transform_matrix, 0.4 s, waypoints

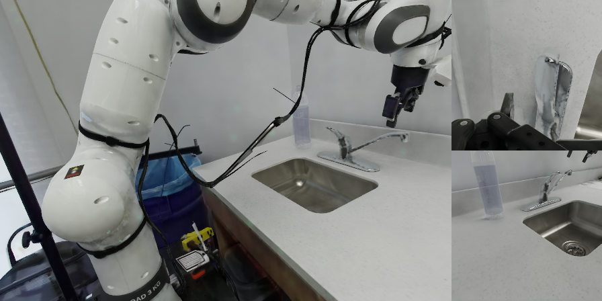R 757 -83 188, 25 24 -94, -97 0 -26, 88. Camera 32 -435 396, 41 86 -31, 86 -48 -17
matrix: 0.059 -0.965 0.255 0.757 -0.972 0.003 0.237 -0.083 -0.230 -0.261 -0.938 0.188; gripper: 0.088

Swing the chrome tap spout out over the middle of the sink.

matrix: 0.026 -0.966 0.256 0.776 -0.970 0.037 0.239 -0.075 -0.240 -0.254 -0.937 0.151; gripper: 0.069
